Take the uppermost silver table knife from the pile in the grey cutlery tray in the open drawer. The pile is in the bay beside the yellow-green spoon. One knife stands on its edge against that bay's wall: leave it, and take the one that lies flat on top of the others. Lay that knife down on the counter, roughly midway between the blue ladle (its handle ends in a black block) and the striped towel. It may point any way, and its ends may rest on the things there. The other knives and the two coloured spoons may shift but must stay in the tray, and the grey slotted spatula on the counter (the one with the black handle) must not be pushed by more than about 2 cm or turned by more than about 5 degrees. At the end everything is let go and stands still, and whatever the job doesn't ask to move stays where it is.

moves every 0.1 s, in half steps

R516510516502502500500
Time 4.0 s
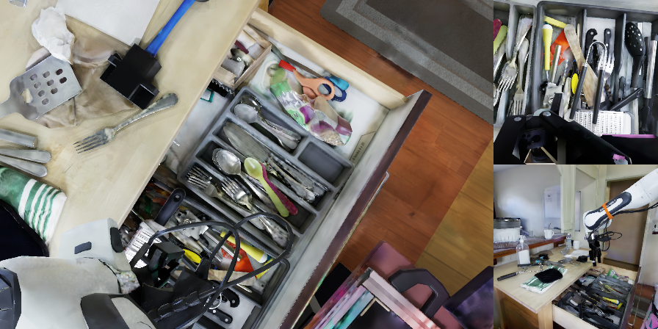C588 R468660201520595477452489413087e537551142

R532522533504504503500
R549534552508506503492
R563542566509508505492
R569544571509508505494
R551532552508504503500
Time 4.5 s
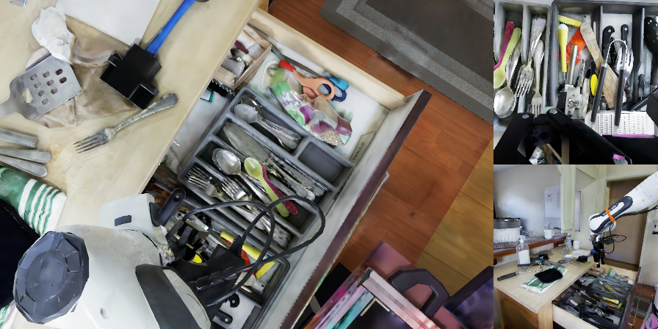C588 R476666210516596479447490416079e538551143

R551532552508504503490
R551534554510504503490
R558540563512504504492
R549532550508502503500
R551532552508504503489
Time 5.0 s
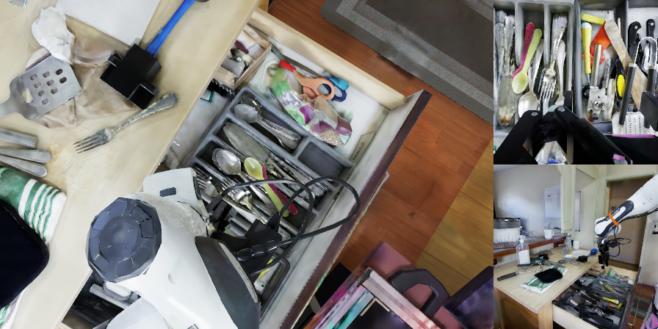C588 R485672219513598482444493418068e539551144

R552534556510504503489
R559538565512504504492
R549532552508502501500
R551534552508504501490
R551538556508504503489
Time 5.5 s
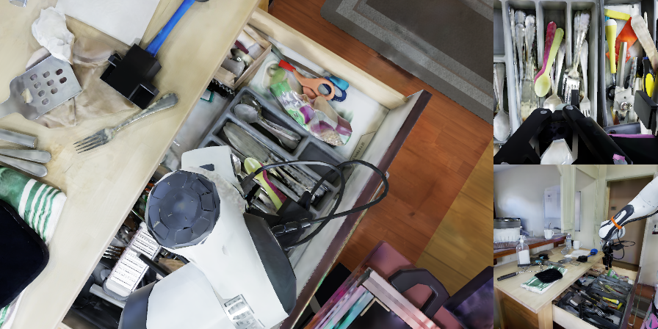C588 R494678229510599486440495420053e538551148

R558542563510504503491
R549534552508504503500
R549542550508504501490
R547548551510504501489
R552558556510504503489
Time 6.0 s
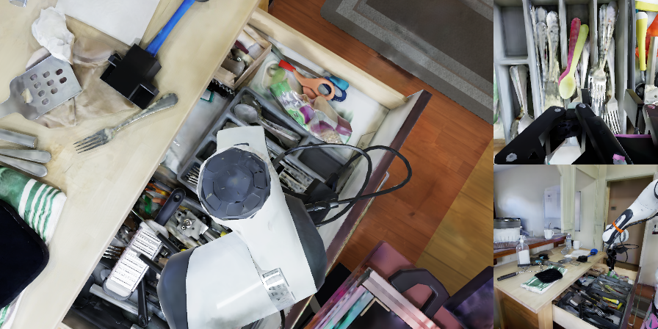C588 R503685238507599491437497423038e536552153

R542548544508502501500
R541556540506504503490
R533564539507506505490
R534576541507506505492
R528562532505506505500
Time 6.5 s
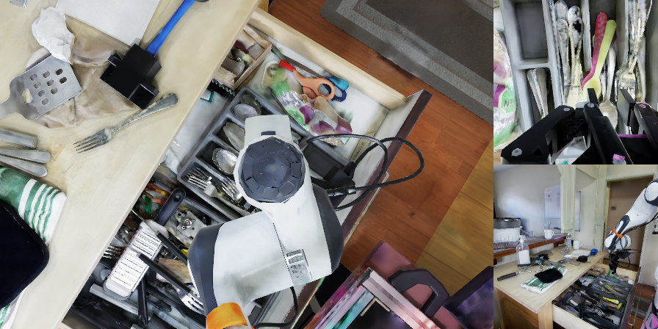C588 R510696245505600495434500425027e532555161

R526570528
R521570525
R516570527
R514568526
R509550523
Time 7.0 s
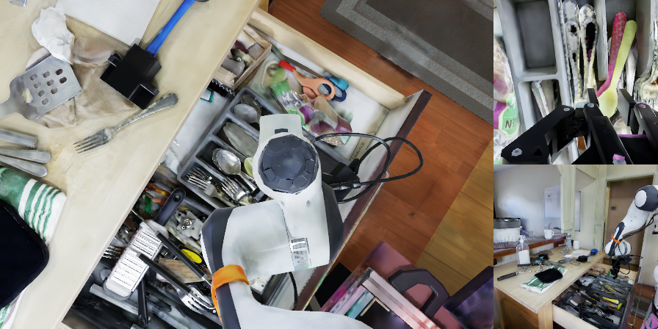C588 R514708247504600495433499426027e526559170

R503542523
R501534520
R499530518
R500526516
R500524516
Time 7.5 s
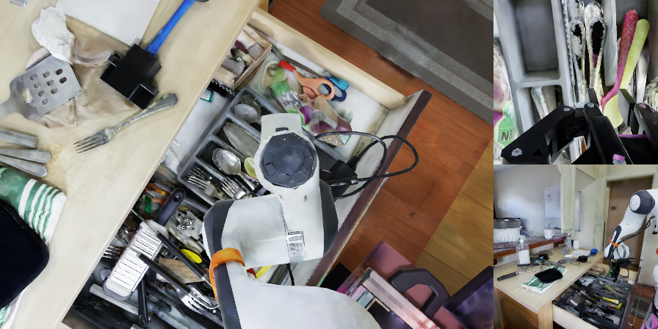C588 R515714248505600495433500426027e523562175

R498522516
R498522516
R498522516
R498516514
R498512514
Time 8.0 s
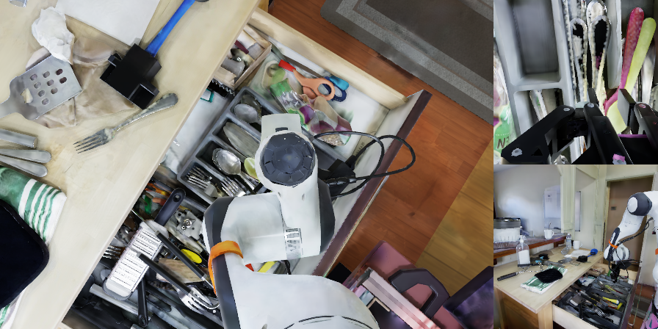C588 R515718249505600495433500426027e522564178

R498506514
R496502514
R496500514
R496500512
R499502510
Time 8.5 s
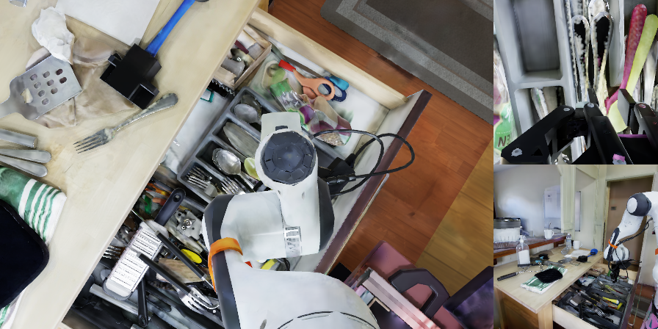C588 R515718250504600496433500426027e522564178

R499502506
R499502504
hold
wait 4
R500506498
R500512498
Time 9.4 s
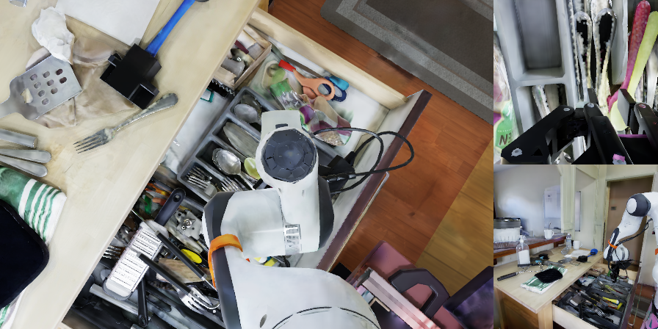C588 R515718250504600496433500426027e521565179

R502514498
R502518498
R502520498
R502518500
R500518500
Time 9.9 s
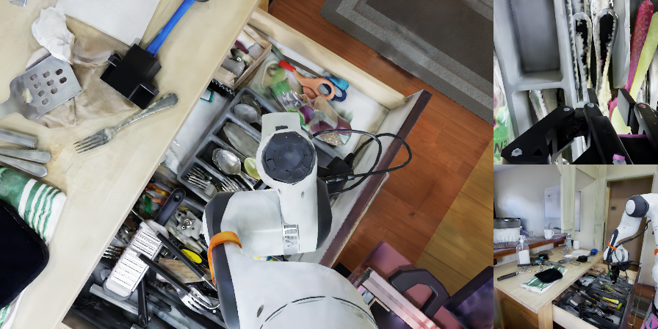C588 R515721250504600496433499426027e521566181

R500518502
R500516502
R502518502
R502520502
R502518502
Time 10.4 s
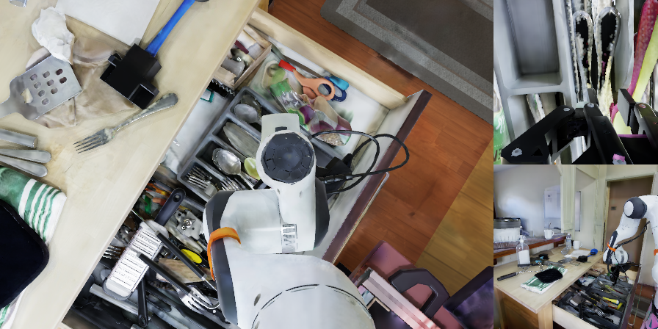C588 R515724250504600496433499426027e520568183

R500518502
R500518502
R500516502
R500516502
R502516502
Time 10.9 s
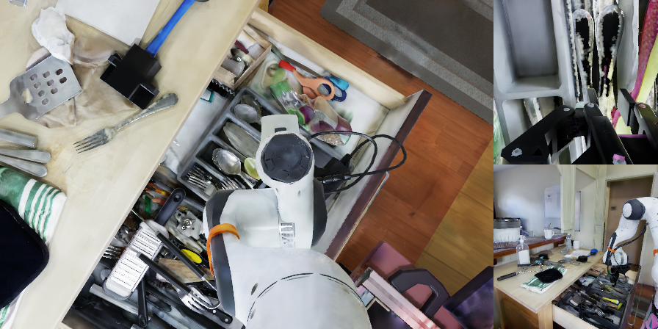C588 R515727250504600496433499426027e519570185

R500516502
R500514502
R500510502
R500508502
R500504502
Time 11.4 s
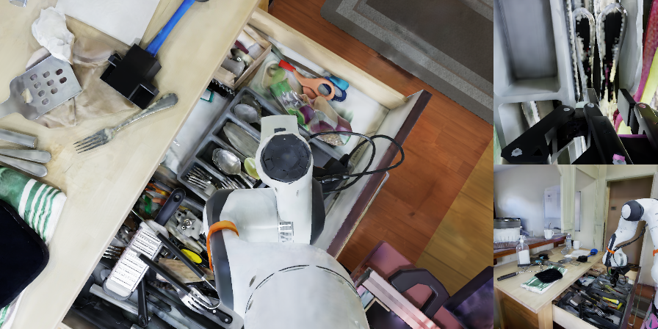C588 R515730250504600496433499426027e518571187

hold
hold
hold
R502500500500498500473
R502500500500498500473
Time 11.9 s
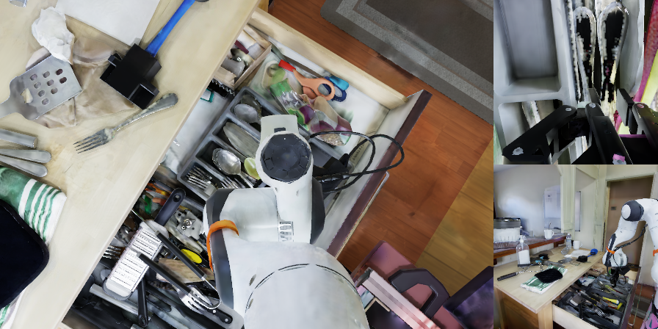C588 R515730250504600496433499426020e518571187

R500500500500500500476
R500500500500500500483
R500500500500500500484
R500500500500500500484
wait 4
R500494498
R498486498
R499466496
R497444493
R497398493
R498356488
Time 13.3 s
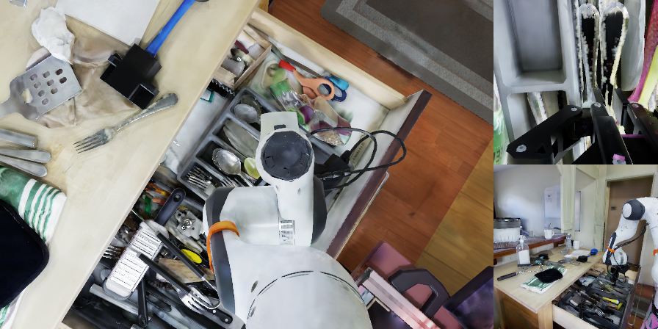C588 R515725252504600497434500425016e519569185

R499372482
R498406473
R501446466
R505476466
R506490471497504495490
